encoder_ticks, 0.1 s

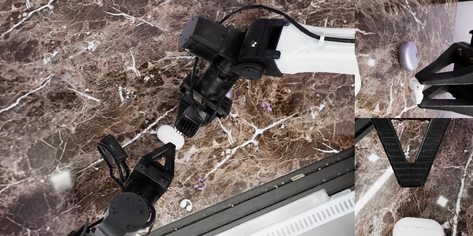R joints 53 121 89 -34 -47 -69, 221 37 106, -36 70 -62, 83 55 14, 26. L joints -64 73 23 23 -11 -89, 182 88 122, 54 -71 -45, 19 -42 89, 24. Camera 124 88 753, 17 -7 -98, -38 -93 0
2647,3424,3059,1660,1512,1267,26,1314,2878,2306,2314,1927,1031,24

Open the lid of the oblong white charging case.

2647,3424,3059,1660,1512,1267,22,1297,2922,2342,2293,1866,1034,23
